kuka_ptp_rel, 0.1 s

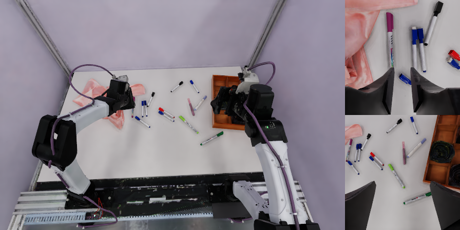R joints 0 52 62 -36 -13 9, 289 -259 291, 87 23 -43, 13 -96 -25, 87. L joints -20 103 69 -11 -7 -21, 440 151 93, 70 -13 -70, 0 -98 17, 25. Camera -126 -48 864, 54 -2 -84, -4 -100 0

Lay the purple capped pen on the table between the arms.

L: PTP_REL {A1 0.01, A2 1.24, A3 1.11, A4 -0.68, A5 -0.66, A6 0.07}
L: GRIP(25.4)
